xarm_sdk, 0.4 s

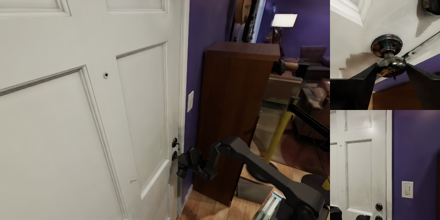R 574 -82 -183, 90 -19 -39, 8 -81 58, 48. Camera 125 483 612, 61 -60 -52, -71 -70 -3
arm.set_servo_cartesian([573.6, -82.0, -182.7, 124.1, -45.4, 52.1])
arm.set_gripper_position(479)

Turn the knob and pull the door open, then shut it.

arm.set_servo_cartesian([544.8, -87.8, -184.2, 127.0, -49.2, 48.2])
arm.set_gripper_position(425)
